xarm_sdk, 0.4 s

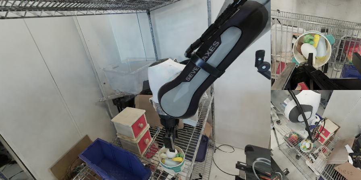R 573 -14 182, 0 -1 -100, -24 97 -1, 73. Camera 349 346 615, 66 -66 -36, -75 -61 -25
arm.set_servo_cartesian([573.0, -14.1, 182.0, -179.6, -0.2, -166.3])
arm.set_gripper_position(699)

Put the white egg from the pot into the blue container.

arm.set_servo_cartesian([609.3, -43.8, 141.6, -179.7, 0.1, -163.3])
arm.set_gripper_position(649)
